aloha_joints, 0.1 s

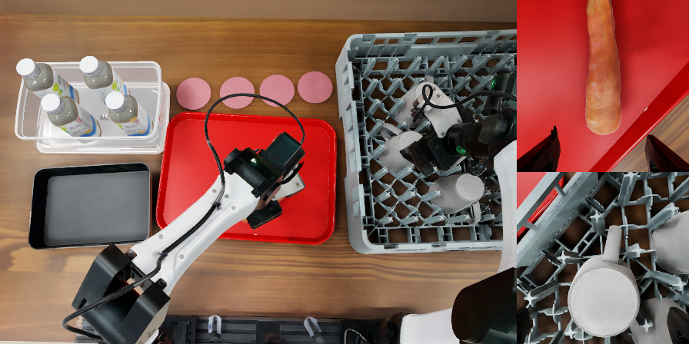R joints -17 103 87 -60 -20 -55, 389 -301 162, 30 29 -91, 66 -75 -2, 88. L joints -38 109 82 -64 0 22, 266 27 96, -1 1 -100, -87 -49 0, 55. Camera 145 5 880, 23 2 -97, 2 -100 -2
[-0.670, 1.896, 1.427, -1.124, -0.003, 0.382, 0.58, -0.291, 1.804, 1.511, -1.039, -0.351, -0.966, 0.93]

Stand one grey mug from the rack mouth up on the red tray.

[-0.672, 1.905, 1.414, -1.111, -0.013, 0.379, 0.59, -0.292, 1.806, 1.483, -1.013, -0.352, -0.965, 0.93]
